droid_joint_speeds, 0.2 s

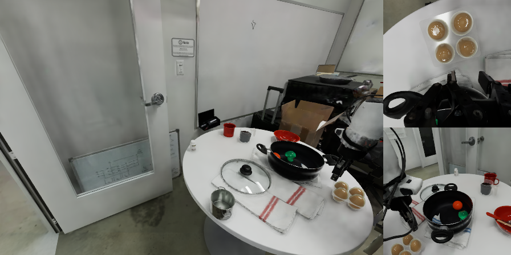R joints -10 40 -8 -148 -23 190 12, 365 -91 102, -1 -2 -100, 8 100 -2, 41. Camera 334 707 582, 72 -53 -45, -59 -81 1

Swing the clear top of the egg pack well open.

[-0.10, -0.03, 0.04, 0.01, 0.32, -0.12, 0.34, 0.52]
